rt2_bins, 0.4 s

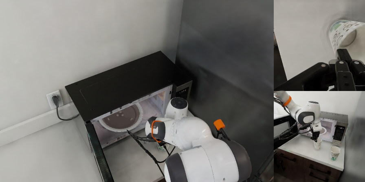R 571 -123 125, 14 -1 -99, 99 2 14, 3. Camera -77 287 1253, 66 -25 -71, -35 -94 0

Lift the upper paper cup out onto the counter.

0 128 128 128 129 128 128 255
